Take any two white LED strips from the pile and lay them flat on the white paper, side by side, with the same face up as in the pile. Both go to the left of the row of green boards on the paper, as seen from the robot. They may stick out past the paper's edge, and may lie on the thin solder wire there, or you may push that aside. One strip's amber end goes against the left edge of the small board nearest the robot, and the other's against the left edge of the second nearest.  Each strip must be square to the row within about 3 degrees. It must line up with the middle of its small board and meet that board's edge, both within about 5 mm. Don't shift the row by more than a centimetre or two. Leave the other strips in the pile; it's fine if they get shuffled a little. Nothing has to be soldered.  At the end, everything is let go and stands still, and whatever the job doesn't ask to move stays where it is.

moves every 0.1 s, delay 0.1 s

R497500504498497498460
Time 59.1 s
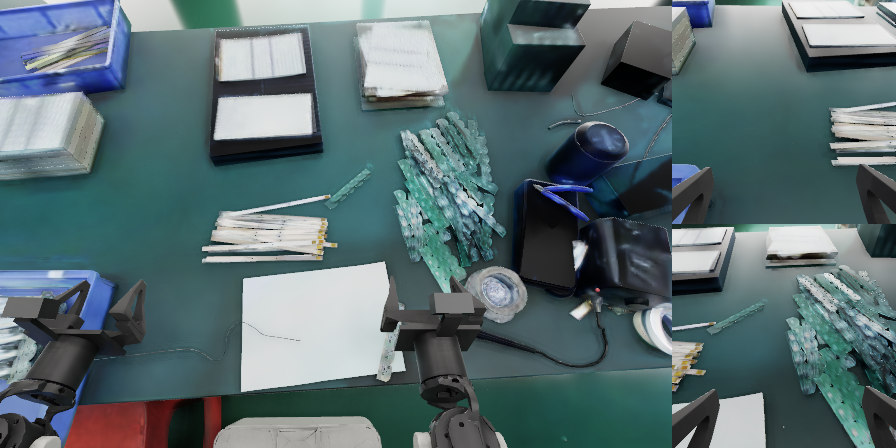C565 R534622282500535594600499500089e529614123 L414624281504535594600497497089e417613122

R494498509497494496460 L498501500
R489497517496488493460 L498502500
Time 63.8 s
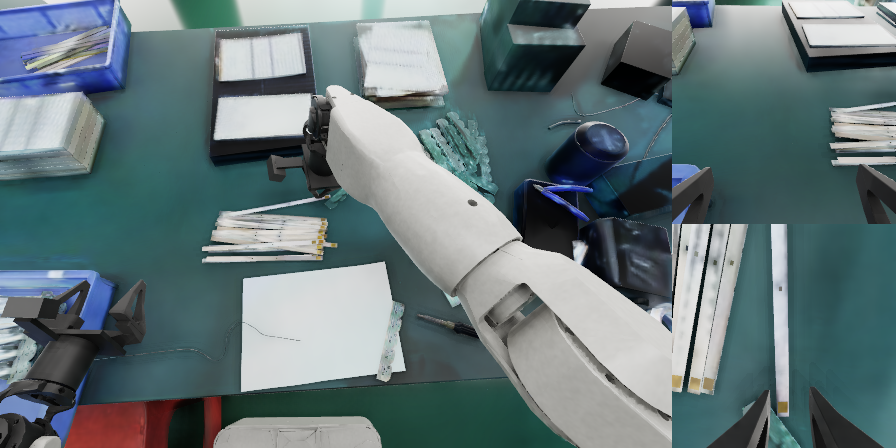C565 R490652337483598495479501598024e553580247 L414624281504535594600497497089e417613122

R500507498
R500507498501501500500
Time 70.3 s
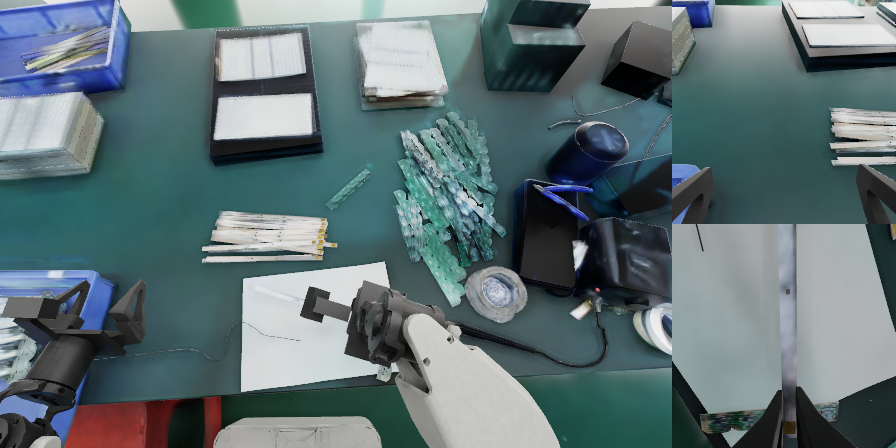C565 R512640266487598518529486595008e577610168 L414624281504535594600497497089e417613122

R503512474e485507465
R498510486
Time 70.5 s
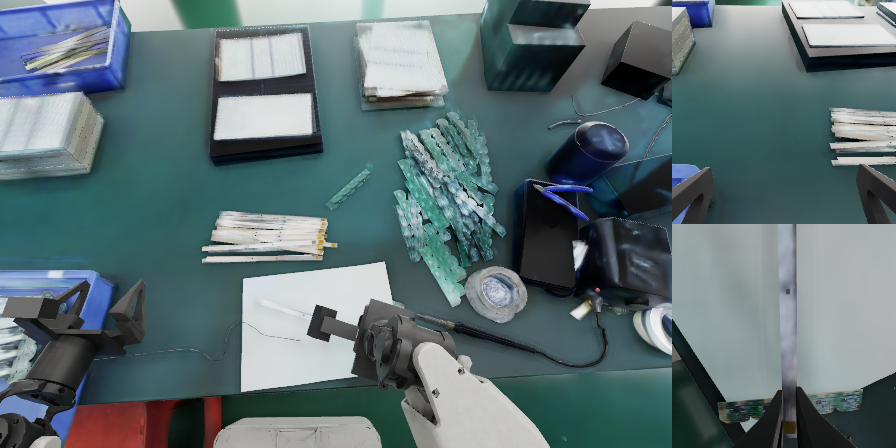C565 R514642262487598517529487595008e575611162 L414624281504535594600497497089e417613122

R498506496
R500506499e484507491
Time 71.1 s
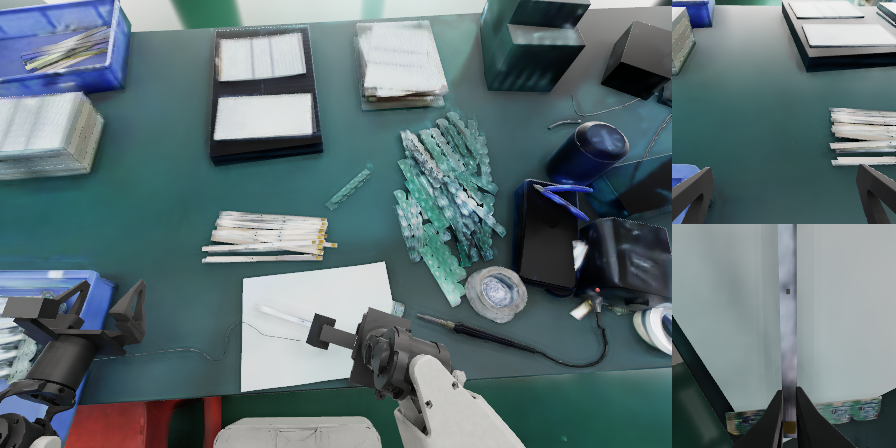C565 R513645261487598518530487595008e567614156 L414624281504535594600497497089e417613122

R500501497e492503495
R501500498e493503496
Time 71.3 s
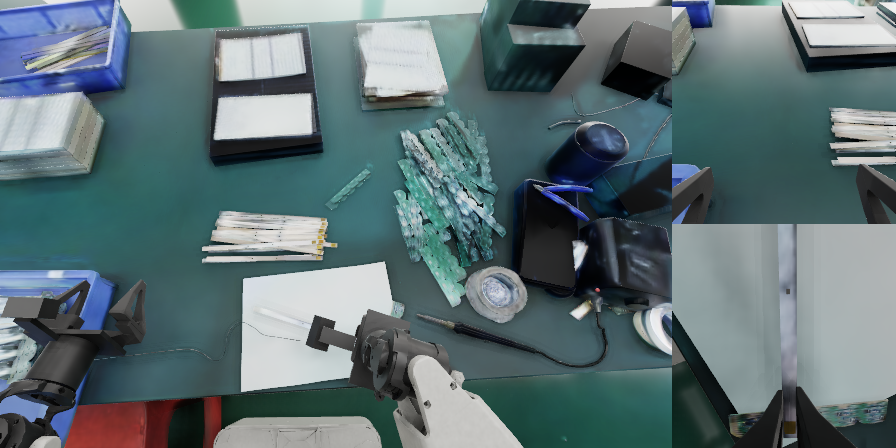C565 R513646260487598517529487595008e567614155 L414624281504535594600497497089e417613122

R499501498
R499500498
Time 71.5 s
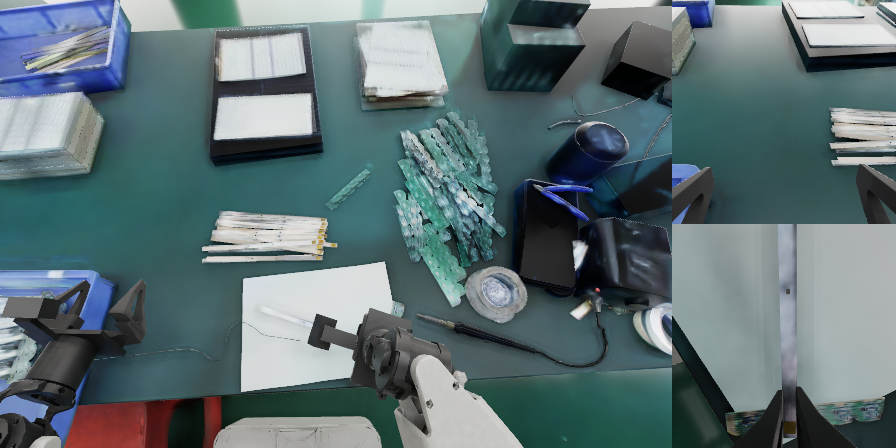C565 R513646261487598518530487595008e566615155 L414624281504535594600497497089e417613122

R501500499
hold
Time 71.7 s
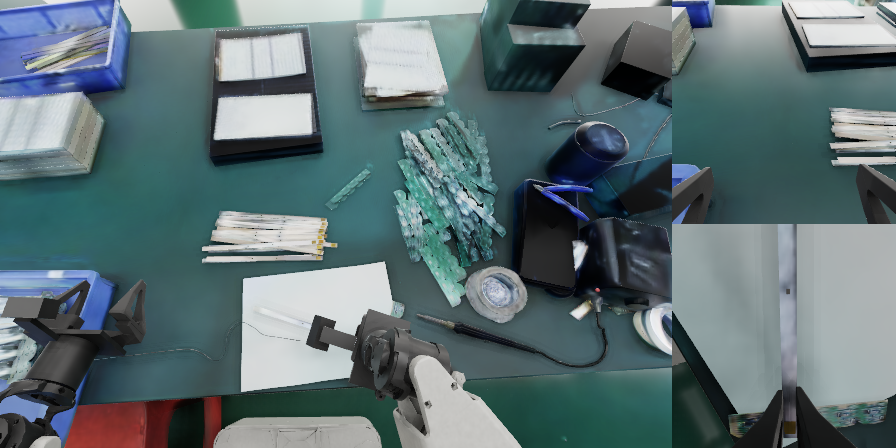C565 R513646260486598517529488595008e566615155 L414624281504535594600497497089e417613122

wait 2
R501507498
R501512497
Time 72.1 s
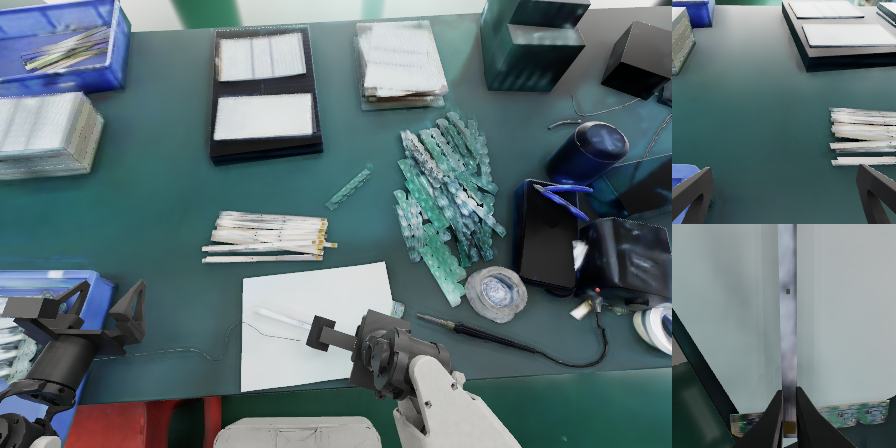C565 R513647260486598516529488595008e565615154 L414624281504535594600497497089e417613122

R501511497
R499509497e485504490
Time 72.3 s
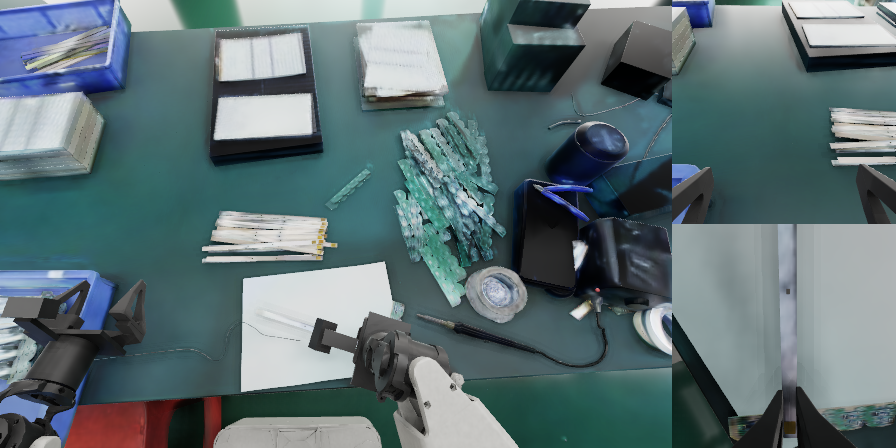C565 R514649259487598516529488595008e565615153 L414624281504535594600497497089e417613122

R499508499e482505490
R498509498500500500500
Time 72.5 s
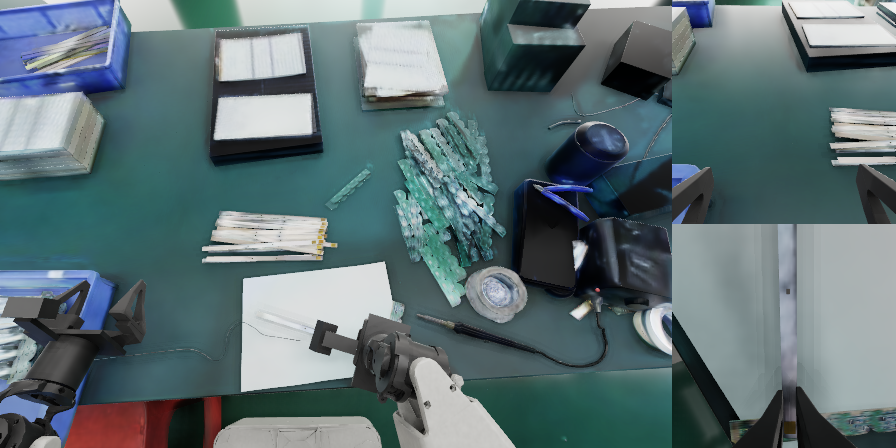C565 R514650259486598516529488595008e563615152 L414624281504535594600497497089e417613122

R498508498
R501507500
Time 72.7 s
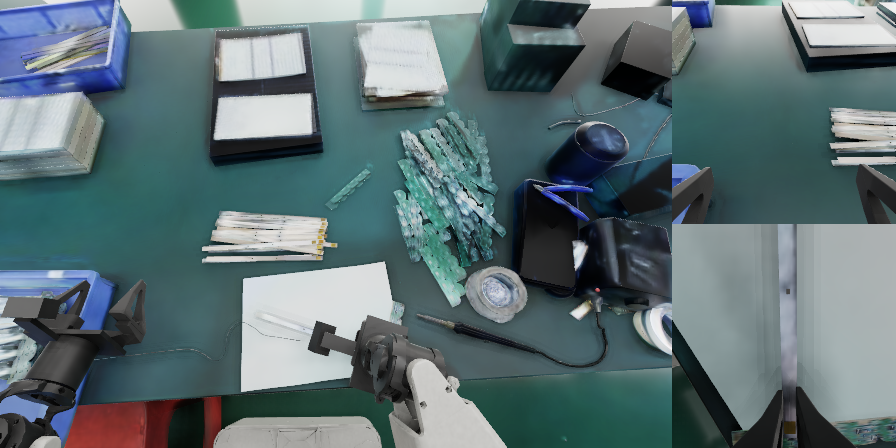C565 R513652258486598516529489595008e560616151 L414624281504535594600497497089e417613122

R500507500e488503494
R500506500e487503494
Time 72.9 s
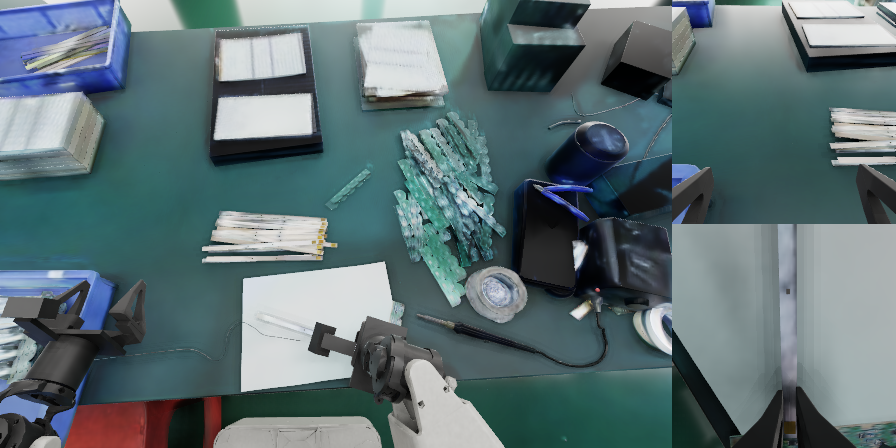C565 R513653259487598516529488595008e559616150 L414624281504535594600497497089e417613122

R498505500
R499502500
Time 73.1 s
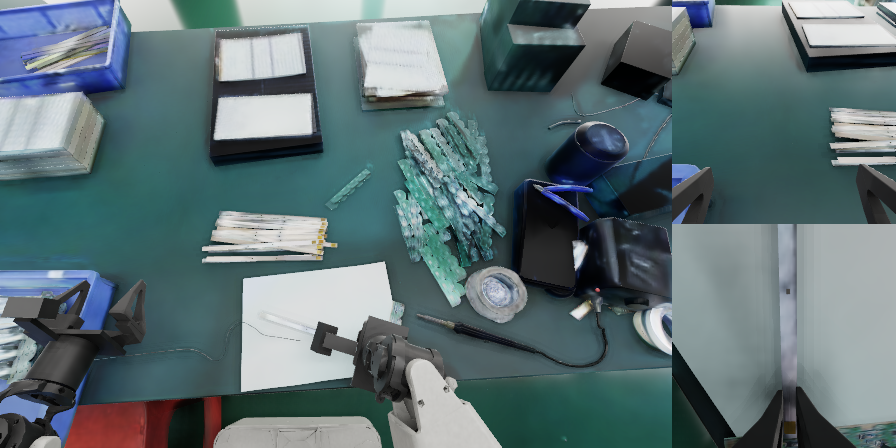C565 R513654259487598516529488595008e557617149 L414624281504535594600497497089e417613122

hold
hold
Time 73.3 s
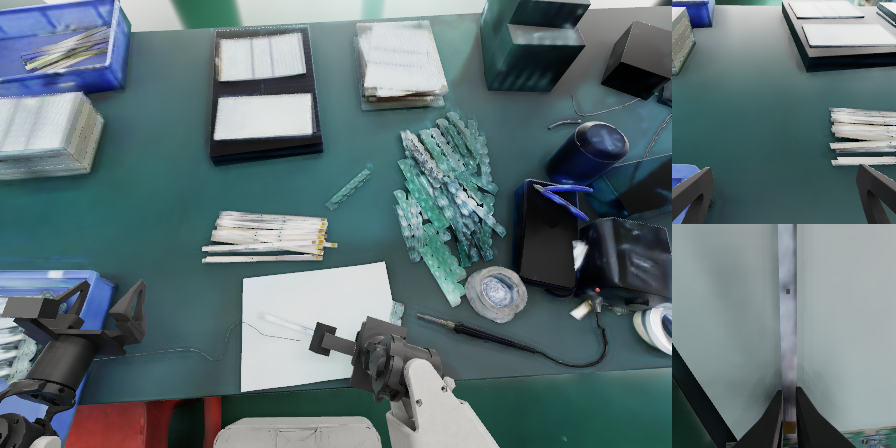C565 R513654259487598516529488595008e557617149 L414624281504535594600497497089e417613122

hold
R500500500500499500517
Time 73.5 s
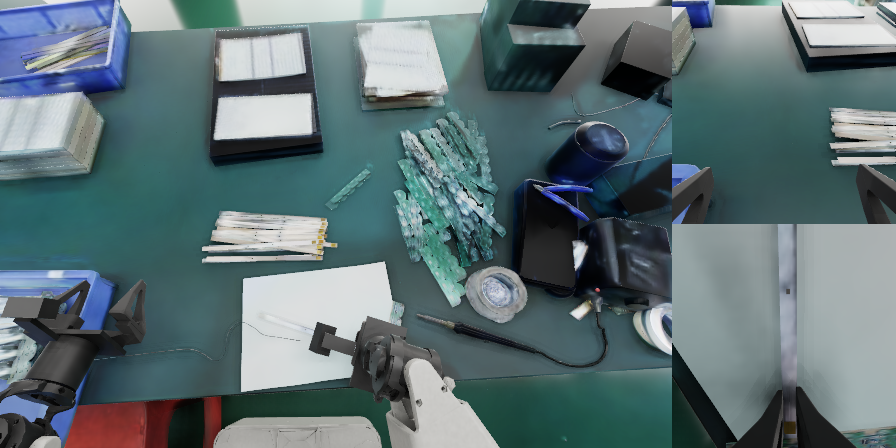C565 R513654259487598516529488595008e557617149 L414624281504535594600497497089e417613122

R500500500500499500517
R500500499500500500511
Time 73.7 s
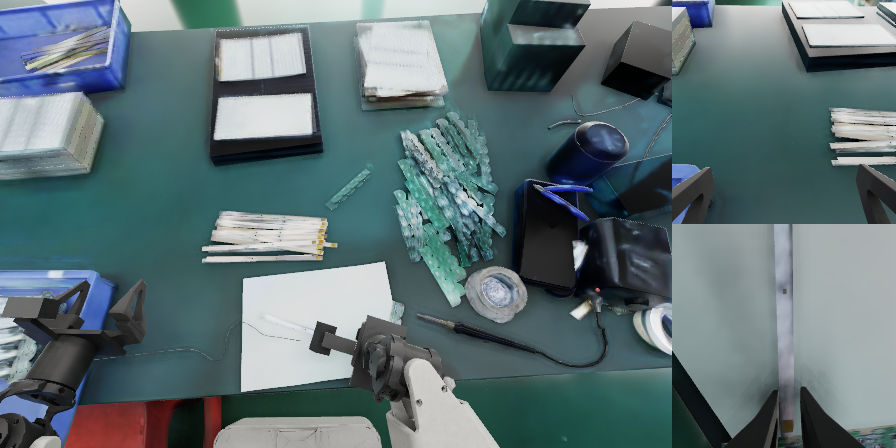C565 R514654259487598518529487595018e557617149 L414624281504535594600497497089e417613122

R499501498
hold
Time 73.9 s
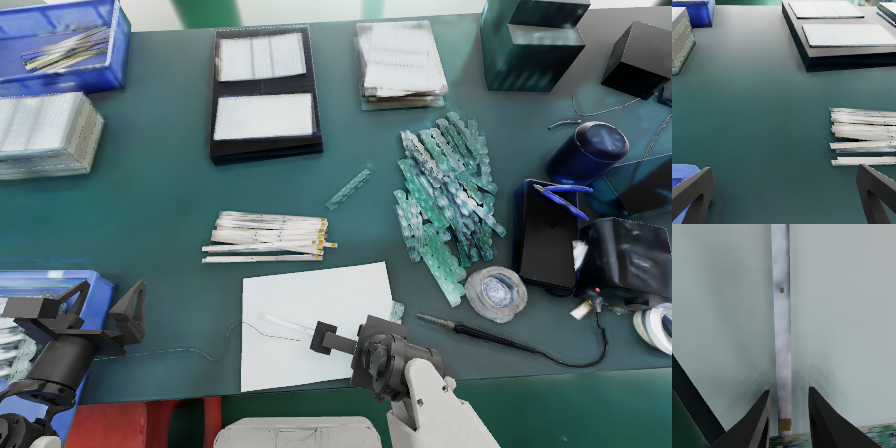C565 R514654260487598518529487595023e557617149 L414624281504535594600497497089e417613122

hold
R500497499
R499493500
R498484504
